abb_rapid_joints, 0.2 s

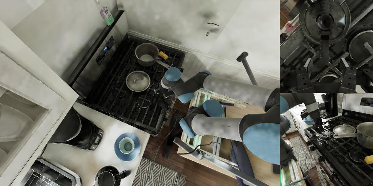R joints -213 -110 149 -138 -92 191, 320 -55 101, 12 -11 -99, 69 73 0, 50. Camera 297 397 967, 16 -39 -90, -92 -39 0
MoveAbsJ [-212.7,-109.6,148.9,-138.4,-91.6,190.6], vmax, fine, tool0;
g_MoveTo 49.8;

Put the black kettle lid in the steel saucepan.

MoveAbsJ [-212.9,-108.8,149.6,-139.8,-91.5,190.6], vmax, fine, tool0;
g_MoveTo 50.2;
